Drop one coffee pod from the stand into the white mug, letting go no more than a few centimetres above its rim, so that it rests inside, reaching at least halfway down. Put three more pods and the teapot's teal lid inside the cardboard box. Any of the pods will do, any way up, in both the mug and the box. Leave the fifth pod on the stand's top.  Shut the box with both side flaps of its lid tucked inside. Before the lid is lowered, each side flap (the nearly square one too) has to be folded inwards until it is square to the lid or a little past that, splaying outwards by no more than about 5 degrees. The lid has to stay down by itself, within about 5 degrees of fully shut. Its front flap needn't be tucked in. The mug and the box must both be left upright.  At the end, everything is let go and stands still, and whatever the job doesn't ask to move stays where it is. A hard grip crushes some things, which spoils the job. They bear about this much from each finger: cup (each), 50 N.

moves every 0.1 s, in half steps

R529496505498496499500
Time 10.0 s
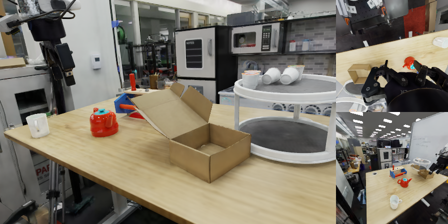C517 R428521400502599515432490573089e389421282

R555494510499490497500
R603488518498484495500
R639482527498478495500
R665482533496474494500
R674482538495472493500
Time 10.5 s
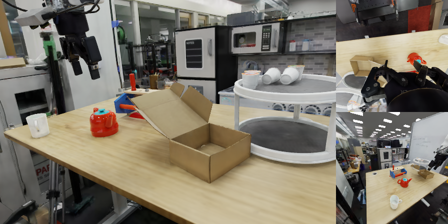C517 R447518401504599515425493566089e394418288

R676484541495470493478
R675486543495470493478
R674486545493470492481
R677486544494470490490
R677484544494468490500
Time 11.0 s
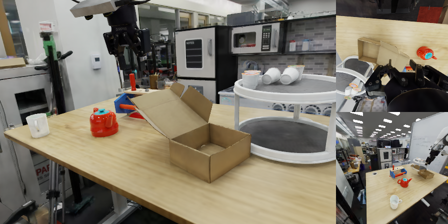C517 R477514407506599514415497553067e406415304

R677484539493468492500
R678484538493468492500
R677484535490470493500
R675484534489470495500
R673484535489470495500
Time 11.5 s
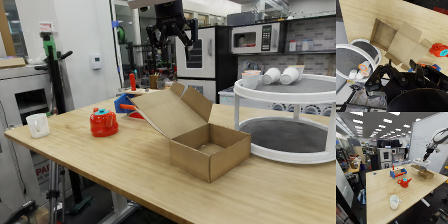C517 R508511412510599514407504537067e420417320

R674484538489468495500
R673484539490468497500
R672484541492470498500
R672484541492470498500
R669486542492470498500
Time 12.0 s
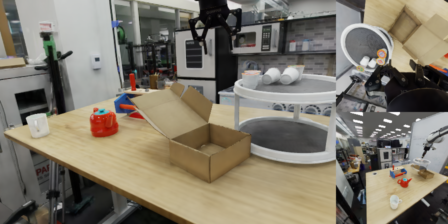C517 R539507416513599510403511520067e437425335

R665486542494470499500
R641490539496474500500
R618492537496478500500
R574496530496484503500
R541496525498490504500
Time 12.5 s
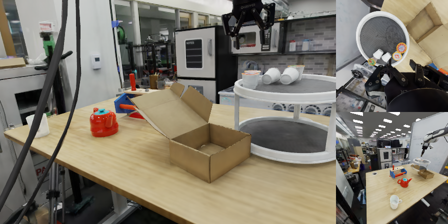C517 R561506420514599508401514508067e452439345

R519496521500492504500
R506494514502494505500
R503494508503496504500
R500496504503496504500
hold
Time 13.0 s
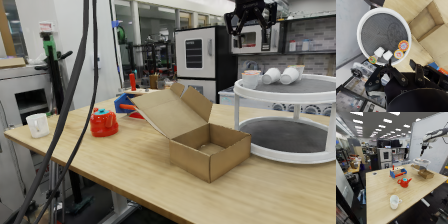C517 R562505422513599509401513506067e454442347

hold
hold
hold
hold
hold
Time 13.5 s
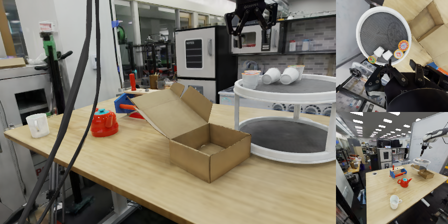C517 R562506422512599509401512506067e455443347

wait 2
R500514500501514503500
R502528501501528507500
R504552502502552510500
R508568502501570512500
R512574504499574511500
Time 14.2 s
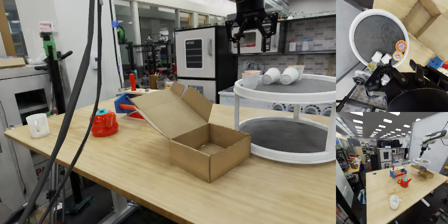C517 R562513422508599508404506528067e457445348

R512574504497572510500
R510568507497554505500
R510562507498538504500
R508550506498524499500
R511538505499516497500
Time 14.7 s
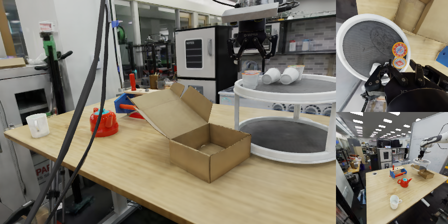C517 R562526423504600505414501551067e460451351

R513522506500510496500
R513512506501508494500
R513504506501508494500
R513502506499508493500
R512502504499508493500
R512502504499508493500
R512502504499508493500
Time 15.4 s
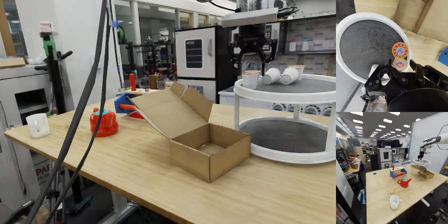C517 R563528423504600505415501552067e460452352

R512502504499508493500
R507502504500506496460
R504502502499504497460
R503502499499502497460
R501500498500500500460
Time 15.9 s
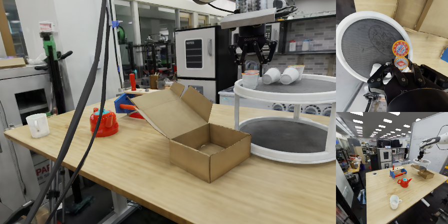C517 R564528424507600505416503555049e460452353

R500502496500500500460
R499502497500500500460
R499500497500500500460
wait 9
R497500496
R497500496
R497500496
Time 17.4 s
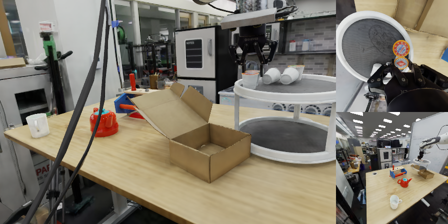C517 R564528424507600505416503555049e460452353

hold
hold
hold
hold
R497472501
R495444502
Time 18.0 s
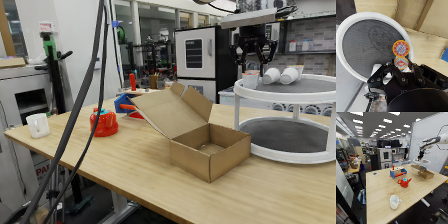C517 R564527423507600505417503555049e459451352

R472412506
R451384509
R409396517
R373420521
R341464523
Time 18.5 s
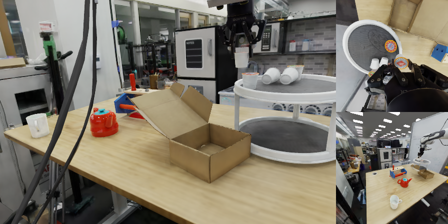C517 R553513427508600506416503554049e452443350

R326494521
R326512518
R330518513
R334518511
R336514510
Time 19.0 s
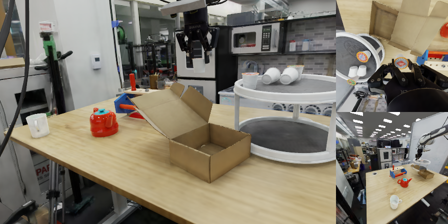C517 R521517434506600504416503554049e436429345

R341510510
R344508512
R348506513
R351506517
R354506519
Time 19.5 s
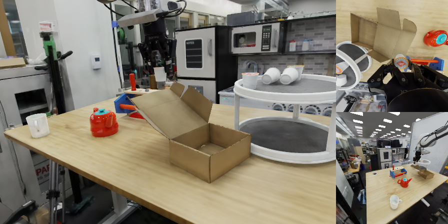C517 R489522438505600503415503553049e425422338

R357506522
R360504524504504497490
R361504527504504497490
R363504528504504497490
R364504530504506497490
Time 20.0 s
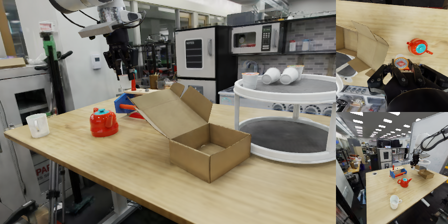C517 R458526443506600503415503552049e417419334

R365504533504506497490
R364504535505506498490
R365504538505506498490
R364504539505506498490
R366504540504506497490
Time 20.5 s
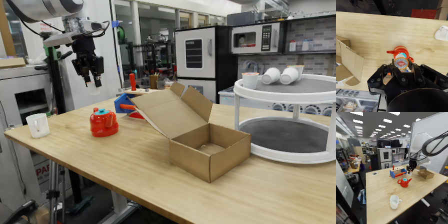C517 R427531447506600504415504553049e412419334

R366506545503506499490
R363510550
R363516555
R361518563
R360518569
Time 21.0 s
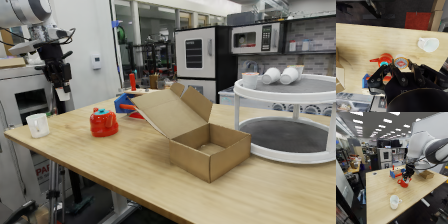C517 R398534449507600504415504552049e407420338

R360516573502506501490
R358516574502506501490
R362516574502506501490
R363518572500506500490
R388514567499506502490
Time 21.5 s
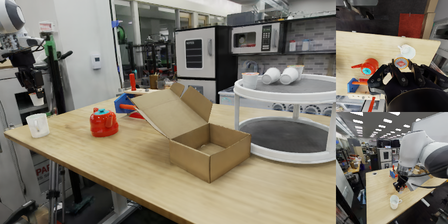C517 R369539455507600507414502552049e402425347

R411512561497508501490
R454504551496508500490
R485498544496508498490
R504492538496508498490
R509490531496508498490
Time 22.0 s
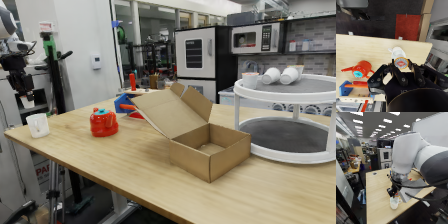C517 R359541459506600507415501552049e399429353

R511490528496506498490
R511490528496506498490
R508490529496506498490
R504488527
R500488522
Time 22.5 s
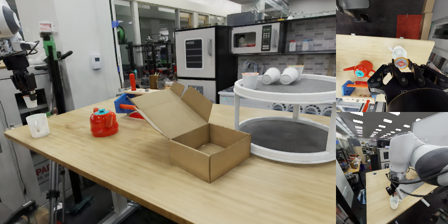C517 R361541461507600504416504554049e399430355

R497488514
R496492504
R496494498
R497498496
R500498496
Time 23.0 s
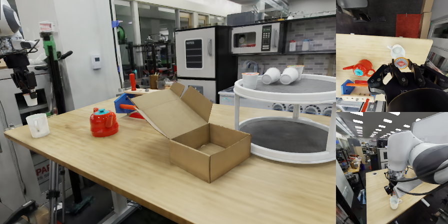C517 R360540463507600504416503555049e399431356

R502500496
R504498497
R504498497
R502498496
R502498496
R500498496
R500498496
R500498496
R501526494
R502554492
R503580495
R498596504
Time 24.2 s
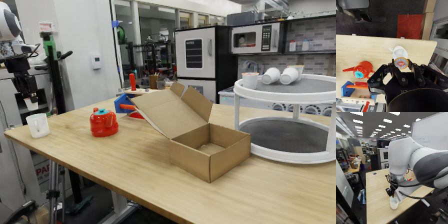C517 R362545460508600503416505555049e399432357

R496588509
R494574513505500503490
R493548514505500503490
R493528514507500504490
R493514514507500504514
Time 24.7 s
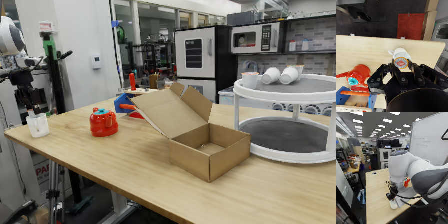C517 R362555460508600502416506554049e398435361

R493510514505500503513
R494510513505500503513
R494510513505500503507
R494510508
R496510504
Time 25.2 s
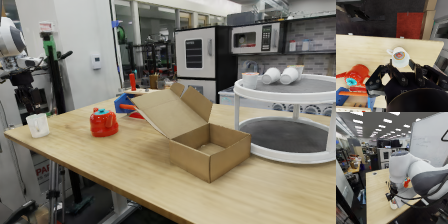C517 R361556461507600504416504555062e398435361

R498508504
R499504502
hold
hold
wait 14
R501474498
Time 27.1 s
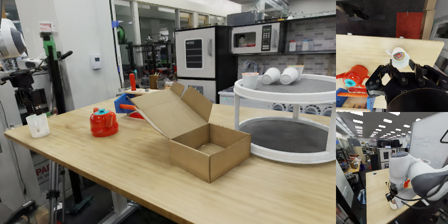C517 R361557462507600505416503555062e398435361

R499450497
R523444494
R546446485496498500500
R589458479493496501482
R625470473491494504482
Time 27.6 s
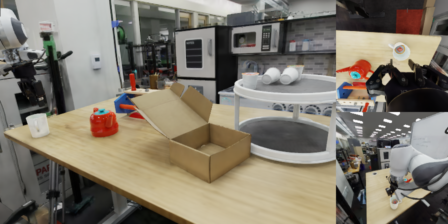C517 R367548464508599508417502555055e400432358

R650478468490492506485
R660480462489490508494
R657478462489490508500
R649478461491488509500
R644478462491488509500
